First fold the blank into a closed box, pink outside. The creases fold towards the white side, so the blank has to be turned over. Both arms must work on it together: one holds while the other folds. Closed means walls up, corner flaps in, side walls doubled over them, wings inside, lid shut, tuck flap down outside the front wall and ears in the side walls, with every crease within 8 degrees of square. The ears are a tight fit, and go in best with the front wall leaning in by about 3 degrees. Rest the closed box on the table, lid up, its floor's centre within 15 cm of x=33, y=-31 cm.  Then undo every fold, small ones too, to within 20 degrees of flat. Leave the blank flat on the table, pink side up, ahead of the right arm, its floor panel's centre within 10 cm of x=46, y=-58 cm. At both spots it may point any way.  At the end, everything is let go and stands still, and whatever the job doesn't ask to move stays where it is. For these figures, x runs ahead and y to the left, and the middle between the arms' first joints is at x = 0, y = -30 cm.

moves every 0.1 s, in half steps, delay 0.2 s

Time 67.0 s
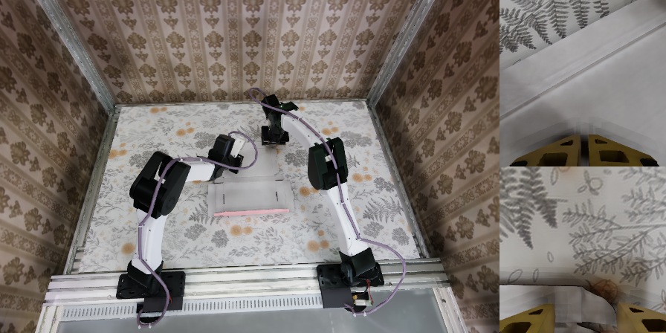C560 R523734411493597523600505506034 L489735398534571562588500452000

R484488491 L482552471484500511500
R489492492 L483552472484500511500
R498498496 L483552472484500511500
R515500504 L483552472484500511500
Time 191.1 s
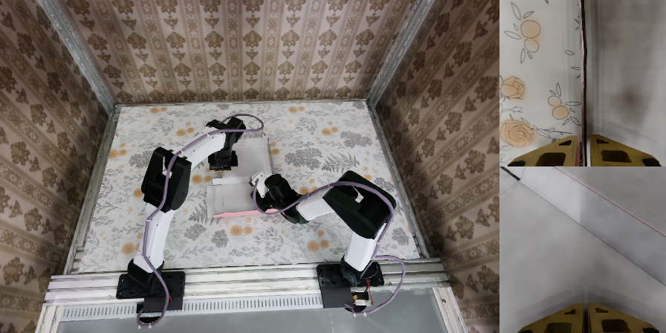C560 R505736357444565552569501572000 L475729378490599508599509509002

R530542480485502484500 L502502507
R528542479484502485500 L500502513
R527540481485502486500 L500500513
R527540481485502486500 L500500513
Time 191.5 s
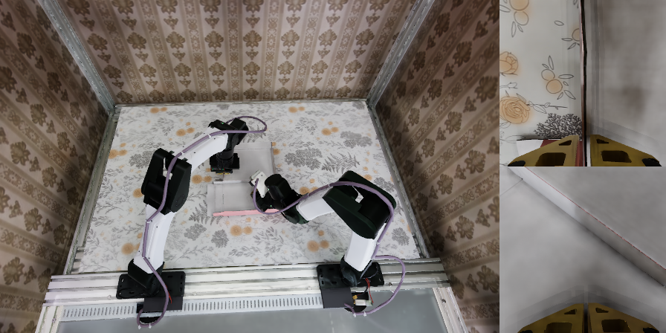C560 R506735357445565553569501572000 L477728375490599505599509505002

R528542479484502485500 L499500512
R528542479484502485500 L499500512
R528542479484502485500 L499500512
R528542479484502485500 L499500512
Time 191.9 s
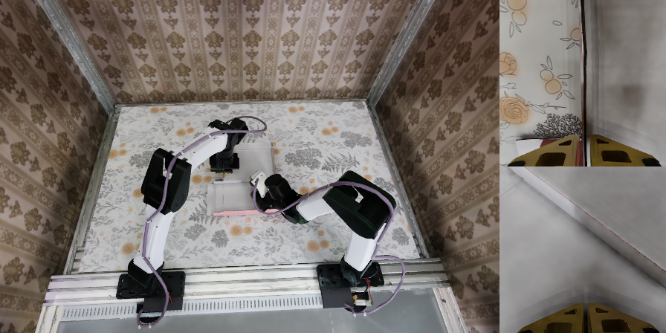C560 R506735357445565553569500572000 L477728375491600505600508504002

R528542479485502484500 L500500510
R528542479484502485500 L498500509
R530542480484502485500 L498500509
R528542479484502485500 L498500509
R528542479484502485500 L498500509
R528542479484502485500 L498500509
R528542479484502485500 L498500509
R528542479484502485500 L498500509
R528542479484502485500 L500500507
R528542479484502485500 L500500507500498500500
R528542479484502485500 L500500507
R528542479484502485500 L500502507497498500499
R528542479484502485500 L503502510
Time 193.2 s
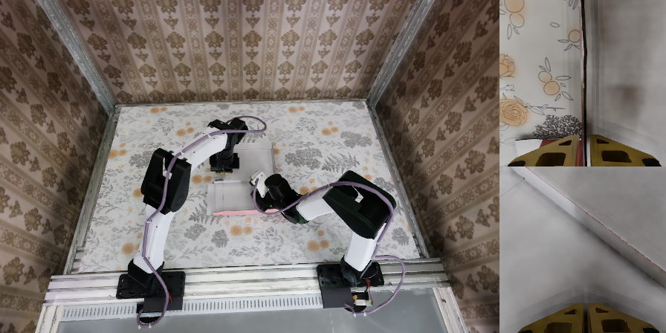C560 R506735357445565553569500572000 L477728375492600505600508504002

R528542479484502485500 L501506508494496501500
R528542479484502485500 L501512506493496500500
R528544476482500484500 L500514503493494500500
R528544476482500484500 L499516502494494501500
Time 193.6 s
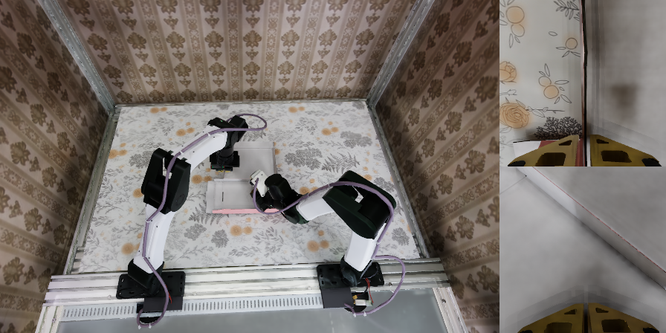C560 R505735358445564554570500572000 L477726376492600506600508502002

R528544476482500484500 L499516502494494501500
R528546476482500484500 L499514502494494501500
R528546476482500484500 L499514502494494501500
R528544476482500484500 L500514500497494500500
